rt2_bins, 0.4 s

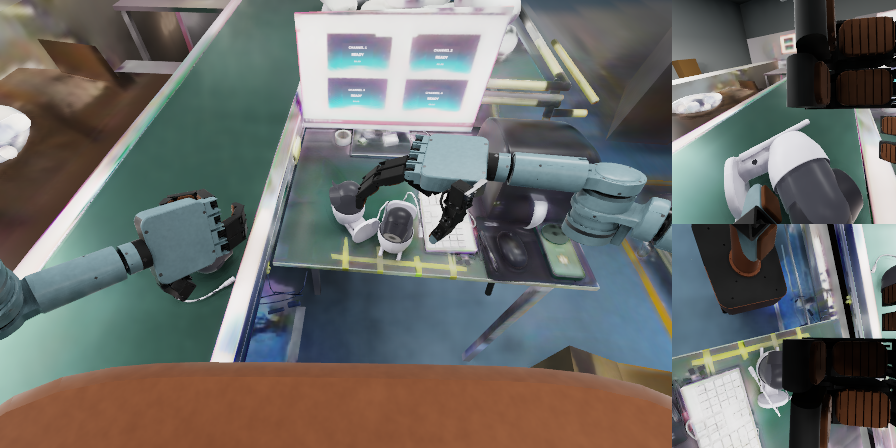R 417 -119 261, -16 0 -99, -67 -74 11, 121, tips -78 -50 122, -114 -186 107, -89 -198 103, -14 -81 60, 5 -91 52. L 405 279 222, 55 70 -46, 80 -60 3, 118, tips -78 57 118, -106 189 104, -81 201 101, -12 82 60, 8 91 51. Base. Camera 62 3 692, 62 2 -79, 1 -100 -1

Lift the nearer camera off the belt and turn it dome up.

0 128 128 128 128 128 128 39 128 128 128 128 128 128 128 128 128 128 128 128 128 128 128 131 134 111 127 129 133 49 128 128 128 128 128 128 128 128 128 128 128 128 128 128 128 128 128 128
